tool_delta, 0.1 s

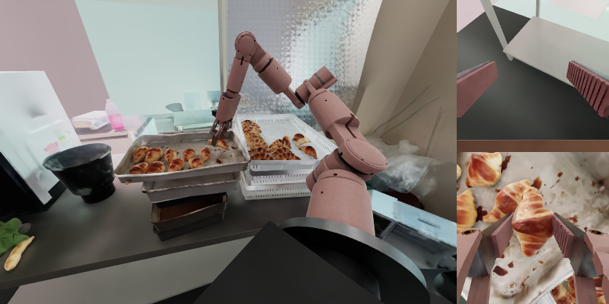R -42 262 566, -28 95 17, 53 0 85, 45. L -731 740 33, -53 68 50, 69 2 72, 81. Base. Head -44 29. Camera 567, 0 49 87, 100 0 0

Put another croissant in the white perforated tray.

R505500489500500500499 L500500500500500500500 B500500500 E501499
